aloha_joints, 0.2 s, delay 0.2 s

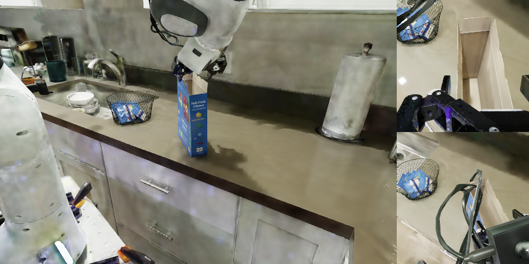R joints -8 -22 -8 -145 55 120 72, 471 26 250, 35 66 -66, 88 -47 0, 85. Camera -23 -504 431, 62 64 -45, 72 -69 2
[-0.143, -0.385, -0.146, -2.524, 0.959, 2.100, 1.257, 0.97]

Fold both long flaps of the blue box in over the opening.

[-0.146, -0.383, -0.146, -2.532, 0.954, 2.103, 1.241, 0.34]
